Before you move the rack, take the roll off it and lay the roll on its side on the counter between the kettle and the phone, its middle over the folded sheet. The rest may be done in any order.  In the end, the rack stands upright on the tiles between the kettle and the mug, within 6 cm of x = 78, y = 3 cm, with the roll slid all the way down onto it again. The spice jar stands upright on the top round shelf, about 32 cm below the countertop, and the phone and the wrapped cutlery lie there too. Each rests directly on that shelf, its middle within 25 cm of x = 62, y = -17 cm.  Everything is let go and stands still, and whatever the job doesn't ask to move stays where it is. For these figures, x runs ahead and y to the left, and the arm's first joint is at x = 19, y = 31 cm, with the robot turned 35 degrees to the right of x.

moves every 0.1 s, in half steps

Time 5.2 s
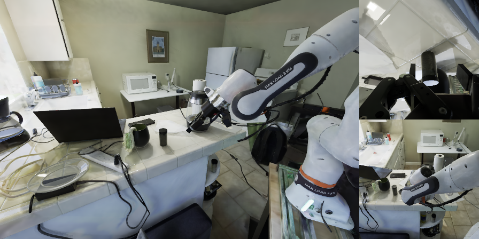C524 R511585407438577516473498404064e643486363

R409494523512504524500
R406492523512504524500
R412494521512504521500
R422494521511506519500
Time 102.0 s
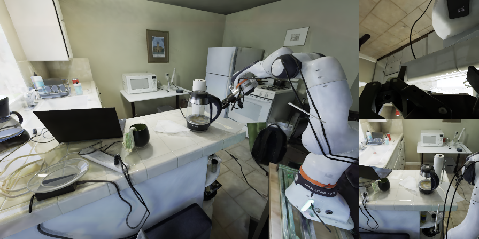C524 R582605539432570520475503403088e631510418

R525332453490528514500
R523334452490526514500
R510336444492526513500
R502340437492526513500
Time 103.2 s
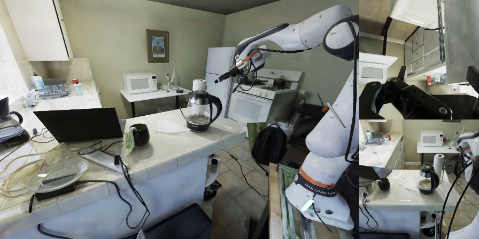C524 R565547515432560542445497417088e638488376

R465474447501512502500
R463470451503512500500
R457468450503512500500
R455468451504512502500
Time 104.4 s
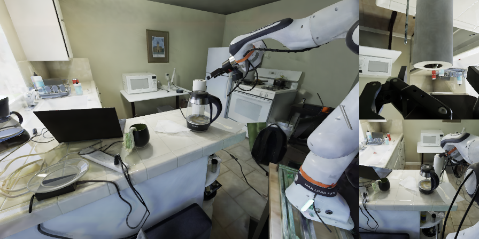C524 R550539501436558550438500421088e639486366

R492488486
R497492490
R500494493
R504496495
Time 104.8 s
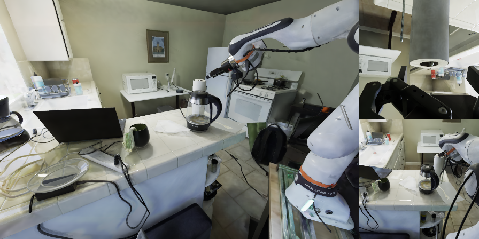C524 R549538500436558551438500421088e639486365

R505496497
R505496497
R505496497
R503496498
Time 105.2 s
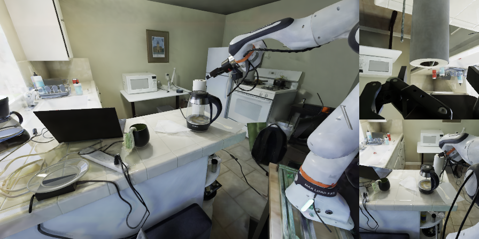C524 R549538500436558551437500422088e639486365

R503498498
hold
hold
hold
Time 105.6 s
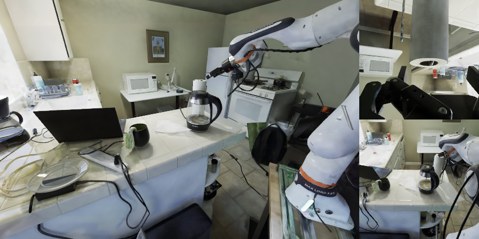C524 R550538499436558552437500422088e640486364

hold
hold
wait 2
R483520517
R466538531500502500500
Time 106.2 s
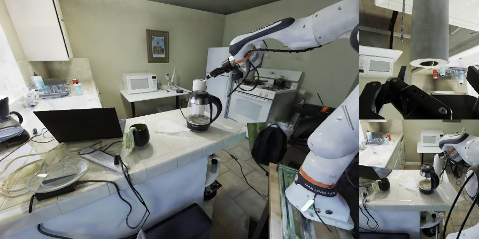C524 R549538499437558552437500423088e639486365

R452554546
R444558556
R449544553
R452532554
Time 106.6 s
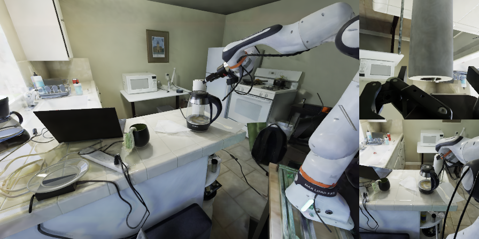C524 R544547503438559552436500424088e635487371

R456522548
R460516543
R465508534
R469508532
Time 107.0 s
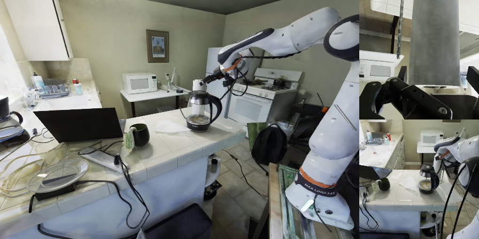C524 R541550507438559552436500424088e632488377

R472506530
R472506530
R472508527
R471508528
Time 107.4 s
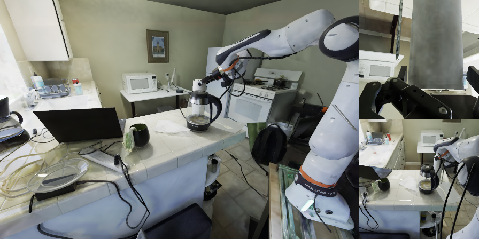C524 R539551509438559552436500424088e631489379

R471508528
R474506526
R480504524
R484500519
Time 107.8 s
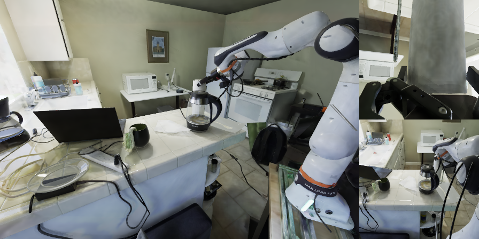C524 R537552510438559552436500423088e629490381

R486498518
R487498516
R487498516
R490500514
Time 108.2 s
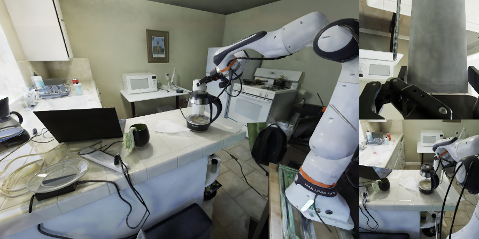C524 R536552511437558552436499423088e629490382

R494500512
R497500507
R501498504
hold
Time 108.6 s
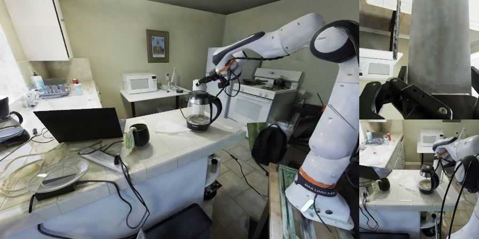C524 R535552512437557552436500423088e628491383

R503498498
R503500498
R502500496
R502500496
R502500496
R502500496
R502500496
R502500496
R502500496
R502500496
R502500496
R502500496
R502500496
R502500496
R502500496
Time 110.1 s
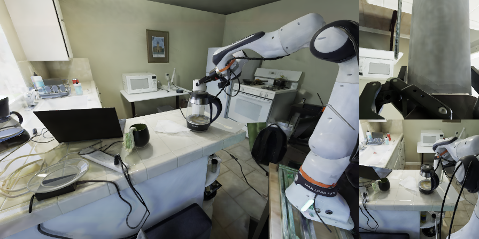C524 R535552513437557552436500423088e628491383

R502500496500500500460
R502500496500500500460
R502502496499500498460
R500504497499500498460
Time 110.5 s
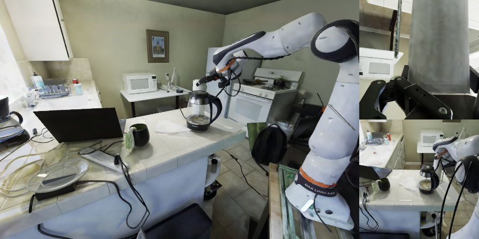C524 R535552512437557552436500423081e628490383

R499504498499500498460
R499504498499500498460
R499504498
R500504500
hold
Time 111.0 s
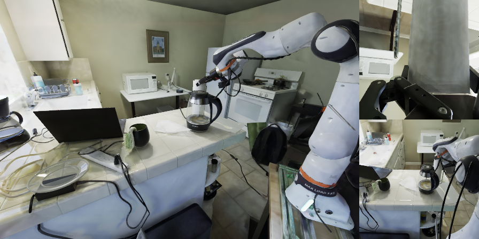C524 R535552512437557552436500423081e628490382

hold
hold
hold
R500484500
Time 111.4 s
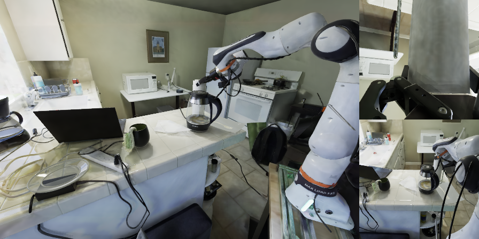C524 R535552512437558552436500423081e628490382

R500464500
R500440500
R500418500
R498398501
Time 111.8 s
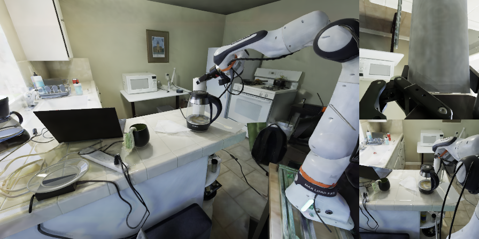C524 R536547512439559552436501423081e629490381

R497386502
R495382503
R495384506
R494384509
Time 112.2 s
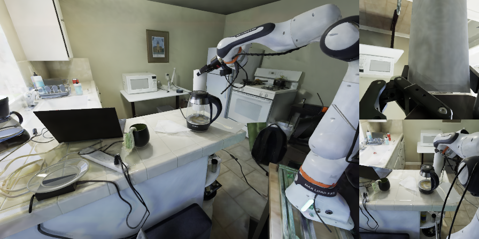C524 R536533511438559552436501423081e632489378

R494386509
R494386512
R494386512
R494384512
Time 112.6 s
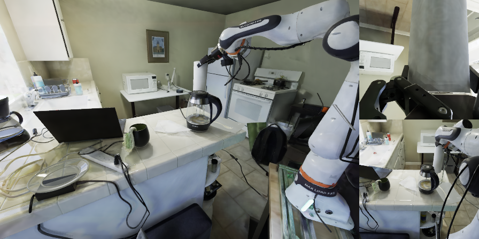C524 R535519511438559552436501423081e633488377

R494384512
R494384512
R494384512
R494384512
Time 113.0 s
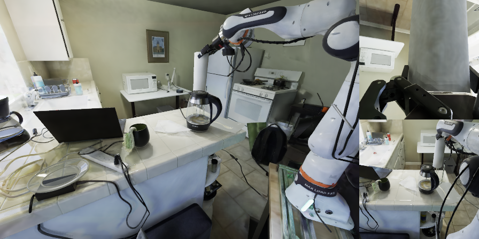C524 R536505511438559552436500423081e633488377

R492384513
R489384515
R486384518
R482386520
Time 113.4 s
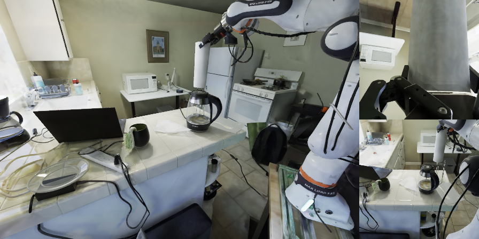C524 R536491510439559552435500424081e633489378

R483386522
R481386518502496503490
R479386515502494503490
R466402490507486500490
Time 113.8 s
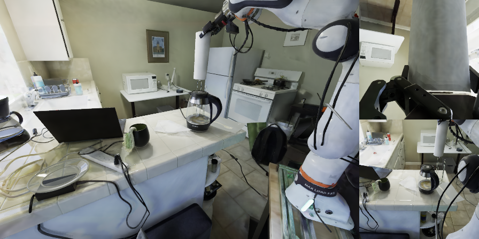C524 R536477510438560551436501423081e631490382

R452418467510480497490
R444434452512474496490
R437444435513468494490
R436452427516466491490
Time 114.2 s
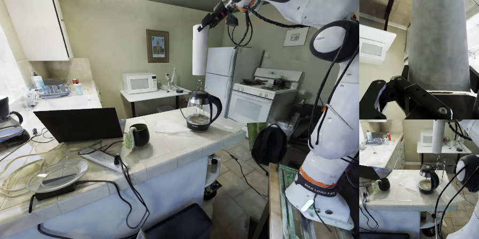C524 R530470502436560547444505417081e629490383

R437454422516464491490
R454462442513470494490
R458472437515468490490
R458480430517462486490
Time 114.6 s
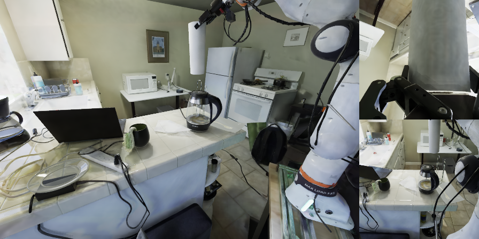C524 R524469493434563541456512411081e628490382

R462482436515466487490
R460492430517462483490
R461502427518460477490
R461516425522456472490
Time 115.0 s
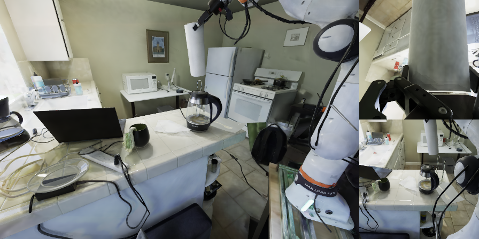C524 R519472483435568534473521406081e627490381

R461524425522454469490
R465530429521452468490
R468536434521454468490
R469538439521454468490
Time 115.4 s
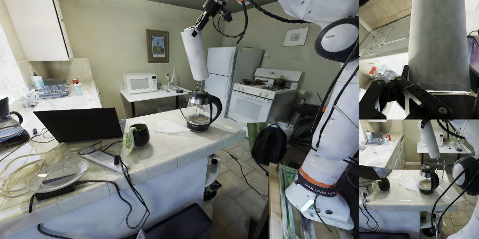C524 R516479472442577527498532405081e626490380

R466542441521454468490
R464546442521452468490
R464548442520452466490
R464550442520452466490
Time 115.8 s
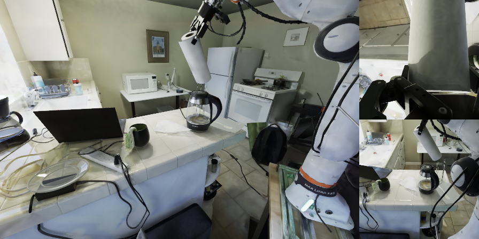C524 R513489464453585524523538410081e624490379

R464548442520452466490
R464548442519452467490
R464548442519452467490
R464548442519454467490
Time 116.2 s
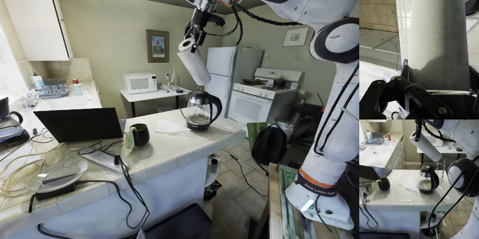C524 R510499455466591524548538421081e621491379

R464550442519454467490
R463550441519452467490
R463550441516452467490
R464550442516452467490
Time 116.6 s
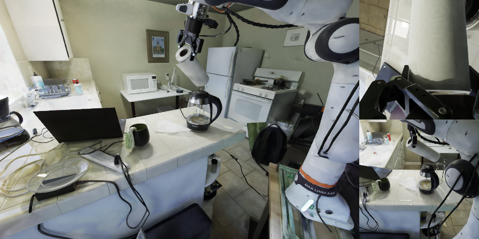C524 R507508447480594527569533436081e618492377

R462552443516452467490
R463556448516452467490
R463558451517450468490
R463564458516448471490
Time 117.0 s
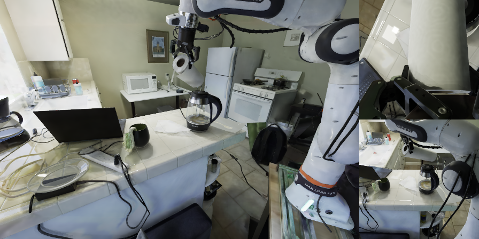C524 R503518440492594532586523455081e615493376

R463568465515448472490
R462572478515446477490
R456576487517444483490
R456582497518442487490
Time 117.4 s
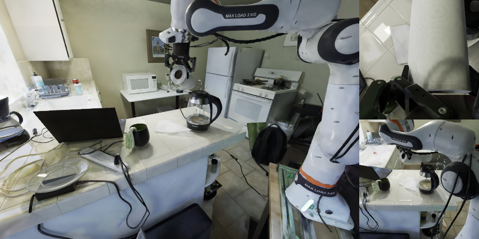C524 R500531437497592539597513478081e614493375

R460584502517440490490
R473556500513454494490
R481550504512456496490
R480550514513454498490
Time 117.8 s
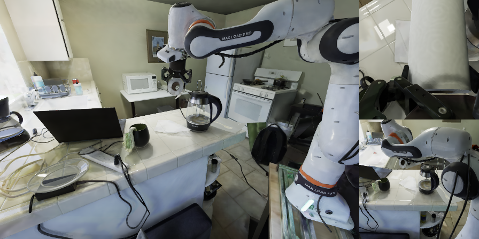C524 R495544438494590544600507500081e615492375

R482538513510460500490
R483550517510458500490
R478556521511454502490
R480546517510458503490
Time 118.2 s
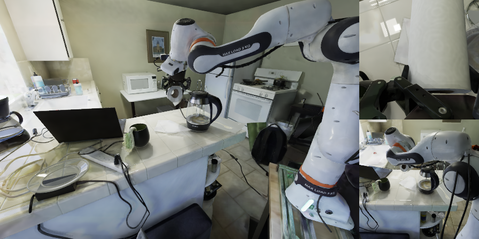C524 R493554442487588547598504519081e617492375

R481552518510458503490
R478556521511456502490
R478546518510460503490
R477554516510462503490
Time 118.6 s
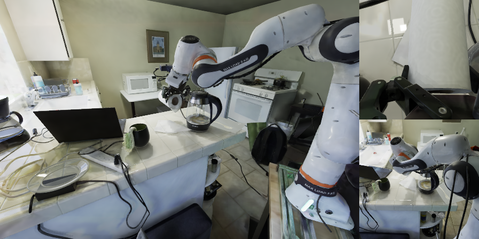C524 R492565445480585548593501537081e617492376

R474560516510462503490
R470566516508464504490
R470576514505470504490
R469580512503476505490
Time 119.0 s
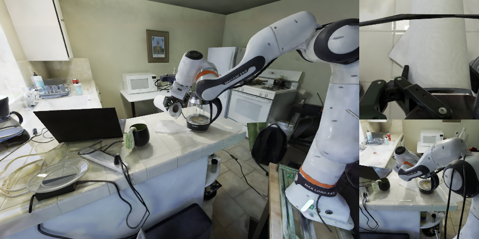C524 R492577447474584548587498550081e616493378

R470572509502480506490
R472574505500486507490
R473572504499492508490e465520520
R472566502499496508490e466520517
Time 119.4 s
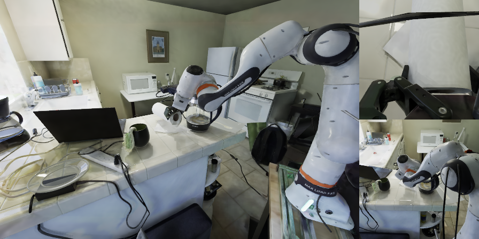C524 R492591449472583548583496555081e613495382

R472540498499498508490
R469530495499498508490
R470524496498498511490
R472524498498498511490
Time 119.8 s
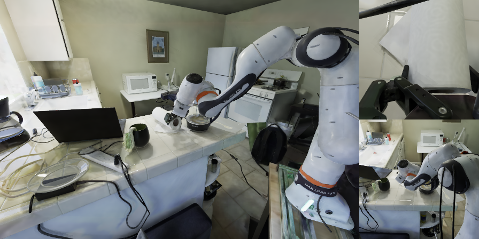C524 R491598448472583548583496556081e610497383

R473518500497498510490
R473518500497498510490
R472516498499500508490
R473516497499500508490
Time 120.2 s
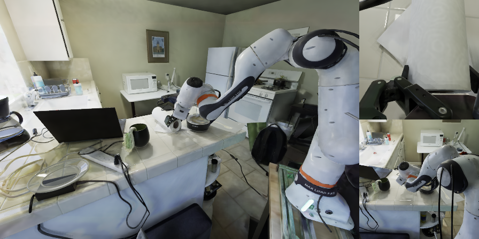C524 R491601449472583548583496556081e609498384

R472516495497500507490
R473516497496498508490
R472514498496498508490
R472510498497498510490
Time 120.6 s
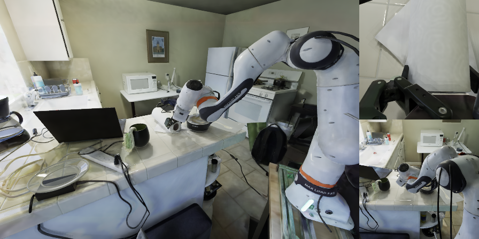C524 R491605448472583548583496556081e607498385

R472504498497498510490
R472500498497500510490
R473496497499500508490
R473494497499500508490
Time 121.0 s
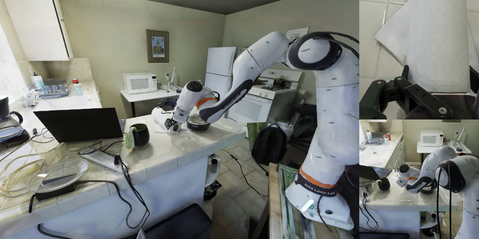C524 R491606448471583548583497556080e607499385

R473494497497498507490
R476494500497498507490
R480494502
R486496505
